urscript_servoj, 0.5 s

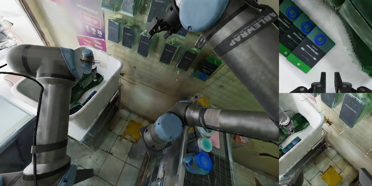R joints -72 -54 -110 -79 84 15, 370 -353 435, 48 3 -88, 2 -100 -2, 88. L joints -105 -154 -67 -49 88 252, 714 -29 -167, 0 0 -100, 100 5 0, 17. Camera -59 -40 663, 49 -36 -80, -37 -91 19
servoj([-1.2511, -0.9402, -1.9221, -1.3852, 1.4682, 0.2691]) # right
rq_move(0) # right
servoj([-1.8311, -2.6931, -1.1672, -0.8622, 1.5395, 4.4001]) # left
rq_move(207) # left

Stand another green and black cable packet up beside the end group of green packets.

servoj([-1.8530, -2.7165, -1.1887, -0.8206, 1.5403, 4.5050]) # left
rq_move(244) # left
